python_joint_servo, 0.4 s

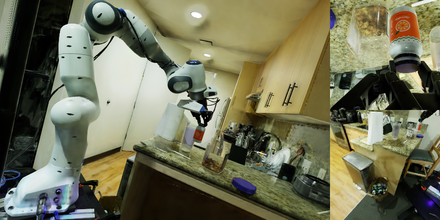R joints -38 -17 24 -133 37 152 -44, 592 -118 240, 66 3 -76, -6 100 -1, 39. Camera -222 -663 330, 69 72 -8, 71 -64 29
arm.servo_j([-0.656, -0.301, 0.416, -2.323, 0.641, 2.662, -0.767])
arm.gripper.move(0.039)

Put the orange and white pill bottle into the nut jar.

arm.servo_j([-0.741, 0.036, 0.468, -1.860, 0.306, 2.569, -0.493])
arm.gripper.move(0.000)
